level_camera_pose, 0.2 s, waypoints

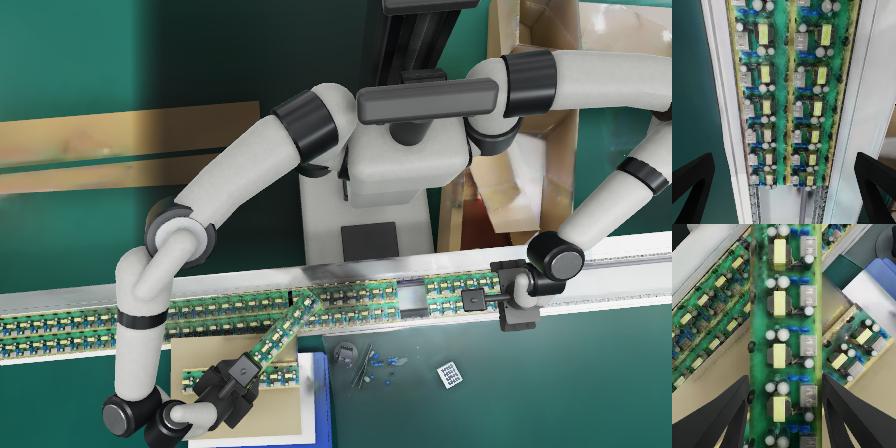R -174 806 -160, 32 88 35, 75 0 -66, 46. L 350 850 -13, 1 100 0, -10 1 99, 89. Base. Camera 919, 0 99 16, 100 0 0
R457702210532588535575500434046 L588713247501600500490501599089 B500500500

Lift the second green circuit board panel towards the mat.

R457702210532588535574500433000 L586721248501600502490498599089
